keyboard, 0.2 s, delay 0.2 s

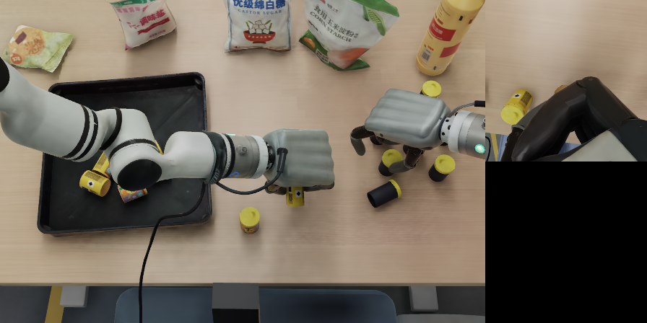R 188 798 342, -27 90 -34, -85 -6 52, 43, tips -21 90 126, -35 126 145, -32 75 86, -48 77 74, -62 75 62. L 56 803 296, -5 99 -12, 99 7 9, 26, tips 2 95 119, 20 121 143, 21 76 82, 37 80 72, 54 79 61. Camera 867, -3 92 39, 100 3 0

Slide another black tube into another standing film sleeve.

R> d4 w2 e1 z7 L> d13 f1 s7 i3 e6 x1
